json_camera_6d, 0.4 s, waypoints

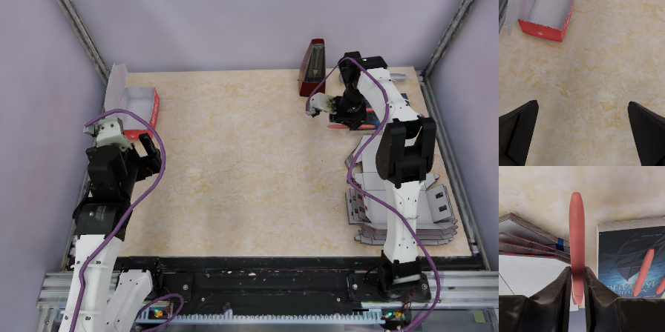R 313 -125 1058, -3 43 90, 5 -90 43, 12. L -273 -25 850, -10 -60 79, 97 -25 -7, 89. Camera 969, -4 -49 -87
{"right": {"position": [0.313, -0.125, 1.058], "rotation": [-0.998, -0.057, -0.002, 0.050, -0.900, 0.433], "gripper": 0.012}, "left": {"position": [-0.273, -0.025, 0.850], "rotation": [-0.240, -0.759, -0.606, 0.965, -0.252, -0.067], "gripper": 0.089}}

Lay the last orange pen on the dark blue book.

{"right": {"position": [0.416, -0.167, 1.091], "rotation": [-0.998, -0.001, -0.062, -0.021, -0.936, 0.351], "gripper": 0.000}, "left": {"position": [-0.273, -0.025, 0.850], "rotation": [-0.240, -0.758, -0.607, 0.965, -0.252, -0.066], "gripper": 0.089}}
